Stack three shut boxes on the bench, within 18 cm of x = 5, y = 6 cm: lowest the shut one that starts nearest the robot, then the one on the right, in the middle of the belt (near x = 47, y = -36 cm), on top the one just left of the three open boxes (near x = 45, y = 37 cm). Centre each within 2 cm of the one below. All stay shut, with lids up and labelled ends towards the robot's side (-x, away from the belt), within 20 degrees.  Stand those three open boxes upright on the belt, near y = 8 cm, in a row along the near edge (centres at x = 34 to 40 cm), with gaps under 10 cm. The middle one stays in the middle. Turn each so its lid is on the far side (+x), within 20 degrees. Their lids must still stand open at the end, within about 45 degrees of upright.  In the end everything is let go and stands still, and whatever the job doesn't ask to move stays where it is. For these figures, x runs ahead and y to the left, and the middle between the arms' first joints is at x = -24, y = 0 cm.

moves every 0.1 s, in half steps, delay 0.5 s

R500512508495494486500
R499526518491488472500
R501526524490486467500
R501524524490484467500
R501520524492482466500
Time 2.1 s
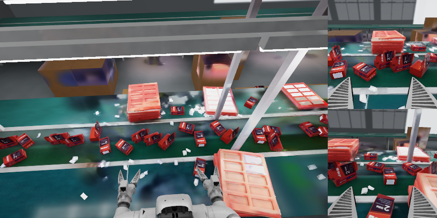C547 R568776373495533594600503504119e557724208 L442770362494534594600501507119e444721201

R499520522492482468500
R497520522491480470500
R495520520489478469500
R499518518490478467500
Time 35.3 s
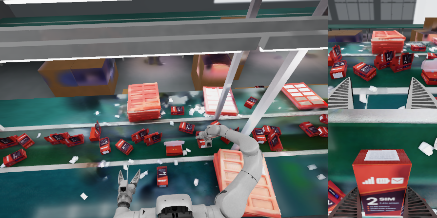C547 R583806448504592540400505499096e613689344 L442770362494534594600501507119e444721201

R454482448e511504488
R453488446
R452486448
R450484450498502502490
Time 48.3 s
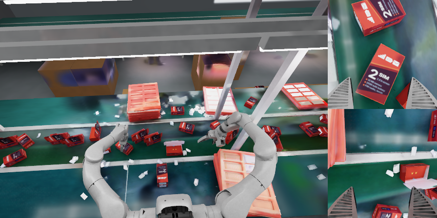C547 R583783423472595512404472498118e618678337 L408806438479596517518487597119e414679348

R506502504e485484511 L500504498496514506500e537488512
R502500504e485480511 L511490515500512502500
R501490514502498498500 L508496510498510502500
R503492512 L500502504496510504500
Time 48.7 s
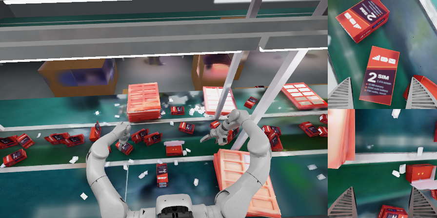C547 R589784424475596509403475499118e614678341 L410804441475595517541494591119e421677351

R510500504498500498500 L498506500496512506500e535500512
R510504500 L498506498496512506500e539498512
R508504500498500498500 L511494513498512504500
R504502500e490490508 L508496508500506502500
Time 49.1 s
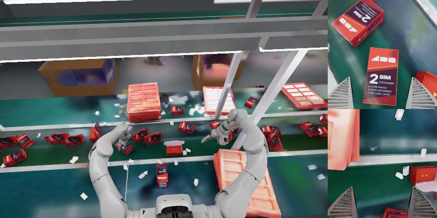C547 R590785424476597507403476499118e612677343 L410805441474595517548498587119e427677353

Re492490506
R494492510
R494494508
R494494506
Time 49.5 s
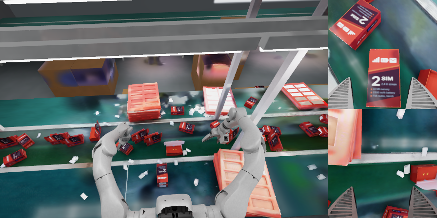C547 R592785425478597507403478500118e610677345 L410806441471594516555502583119e431677355

R496496504
R496498502
hold
hold
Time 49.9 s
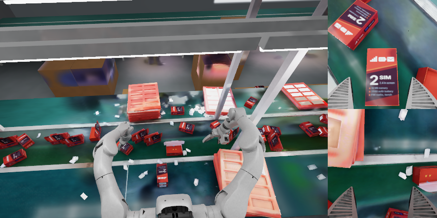C547 R593786425478597506402478500118e609676345 L410807440471594516556503583119e432677355

hold
hold
L492526508
L483554513500498500500
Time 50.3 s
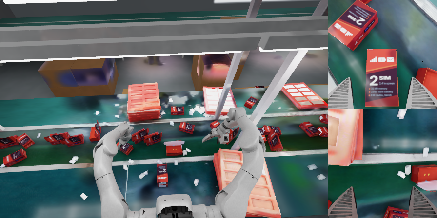C547 R592785425478597506402478500118e609676345 L410806441471594516556503583119e432678355

L488566505
L492562500
L496546500e534558506
L498536500e532550504
L512516505500502498492
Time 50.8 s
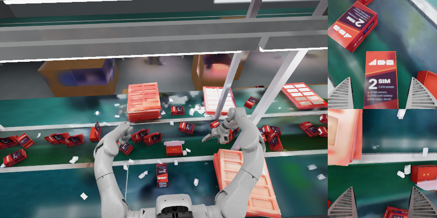C547 R592785425478597506403478499118e609676345 L407810443471594517555502584119e434682356

L510510496498500496491
L508502496498500498460
L506498494498498498460
L506490494498498498460
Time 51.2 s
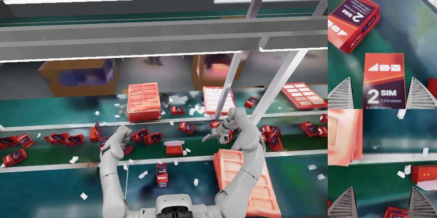C547 R592785425478597506402478500118e609676345 L405819444470594516555503584119e438693357

L504482494500500498460
L503462486502492498460
L501442480504486496490
L503428472508474494490
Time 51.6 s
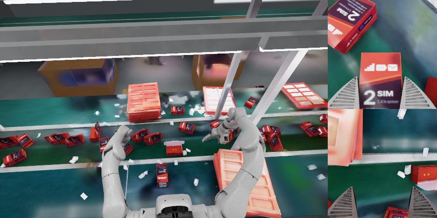C547 R592785425478597506402478500118e609676345 L405819444471594516555503583091e438693357

L506424464510464492490
L505450480506478494490
L498478498502494498490
L500498498
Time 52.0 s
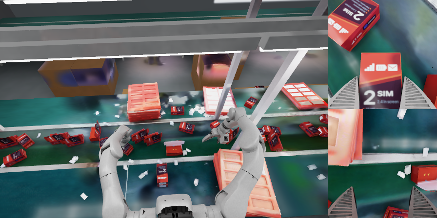C547 R592785425478597506402478500118e609676345 L406814441471594515552502585091e435684356

L500500496
L500500496
L502500496
L502502496
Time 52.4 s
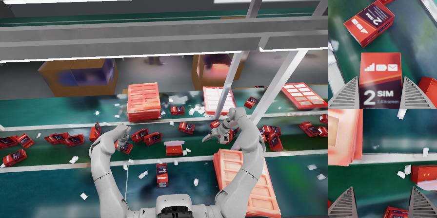C547 R592785425478597506402478500118e609676345 L406804437471595516539497592090e431671353

hold
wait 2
L523492481498496494490
L546486462497494488490
L537484472498496490490
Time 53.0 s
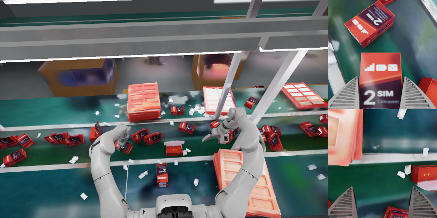C547 R592785425478597506402478500118e609676345 L406804436472595515539497592090e430670353

L537480474500494492490
L548478466498492490490
L554476465499492488490
L552476462498490490490e479468479
L554474461496488490490
L552476458496488490490
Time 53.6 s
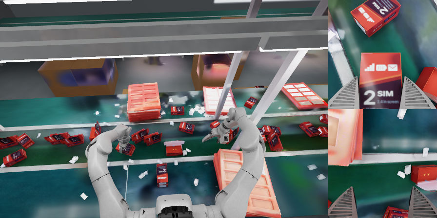C547 R592785425478597506402478500118e609676345 L414802429478597512534497594090e427665350

L552476462496488492490
L554476463496486492490
L552478462496484492490
L552478462496482494490
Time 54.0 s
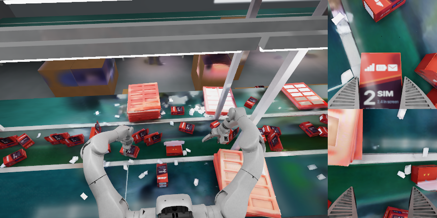C547 R592785425478597506402478500118e609676345 L425798420485599508527497596090e425658347

L554478465496482494490e516474493
L554478465496482496490e518476493
L554478467496480498490
L554480465496476498490
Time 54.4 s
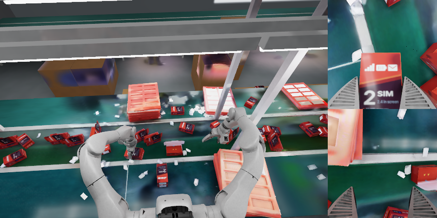C547 R592785425478597506402478500118e609676345 L435794411491600503517499599090e424653344

L548484466496478498490
L550484466494476498490
L554484465492472498490
L539490472494478500490
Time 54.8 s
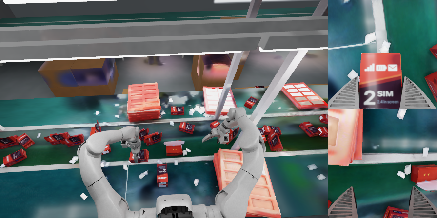C547 R592785425478597506402478500118e609676345 L447790403496600498502502600090e426649342

L537494472496476502490
L548492466494470502490
L529496477494480502490
L525498481494480504490
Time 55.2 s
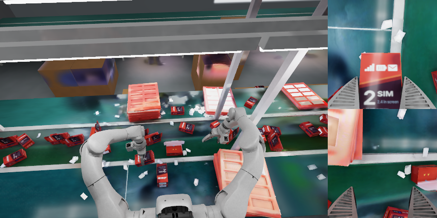C547 R592785425478597506402478500118e609676345 L458786394500600492483508598090e429647342

L541494474494470504490
L546496470492466506490
L537498472492464506490
L537500474492464506490
